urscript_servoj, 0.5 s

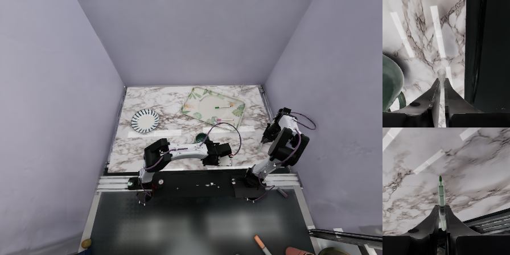R joints -31 95 65 -54 -2 5, 240 -434 66, 9 -1 -100, -57 -82 -4, 9. L joints -79 112 83 -50 0 19, 110 -58 57, 6 -18 -98, -99 9 -8, 8. Camera -160 42 959, 49 -1 -87, -2 -100 0
servoj([-0.5356, 1.6641, 1.1280, -0.9476, -0.0279, 0.0840]) # right
rq_move(230) # right
servoj([-1.3769, 1.9579, 1.4526, -0.8687, -0.0041, 0.3358]) # left
rq_move(231) # left

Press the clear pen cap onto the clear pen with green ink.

servoj([-0.3420, 1.5708, 1.2089, -1.2695, -0.2177, 0.2197]) # right
rq_move(255) # right
servoj([-1.3466, 1.6906, 1.2940, -0.7197, 0.0234, 0.5695]) # left
rq_move(255) # left
